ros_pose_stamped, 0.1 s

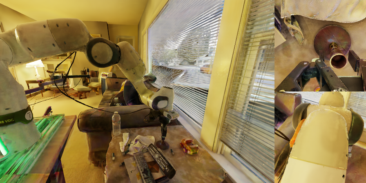R 698 117 79, -1 0 -100, 42 91 -1, 49. Camera 346 -469 579, 26 93 -27, 96 -26 2
pose: {position: {x: 0.6976, y: 0.1170, z: 0.0790}, orientation: {x: -0.215, y: -0.977, z: 0.002, w: 0.003}}
gripper: {position: 0.0487}

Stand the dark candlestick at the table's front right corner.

pose: {position: {x: 0.6977, y: 0.1157, z: 0.0811}, orientation: {x: -0.215, y: -0.977, z: 0.002, w: 0.003}}
gripper: {position: 0.0427}
